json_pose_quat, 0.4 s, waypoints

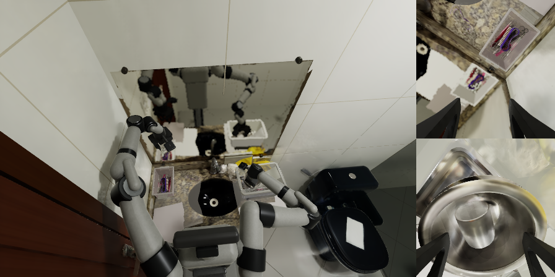R 387 -311 117, 11 -6 -99, 71 -69 13, 74. L 476 194 416, 0 0 -100, -58 82 0, 48. Camera -93 -5 1182, 62 -4 -79, -8 -100 -2
{"right": {"position": [0.387, -0.311, 0.117], "rotation": [0.052, 0.918, 0.390, 0.040], "gripper": 0.074}, "left": {"position": [0.476, 0.194, 0.416], "rotation": [0.001, -0.302, 0.953, -0.002], "gripper": 0.048}}

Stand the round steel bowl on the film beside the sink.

{"right": {"position": [0.388, -0.309, 0.122], "rotation": [0.052, 0.918, 0.390, 0.043], "gripper": 0.088}}
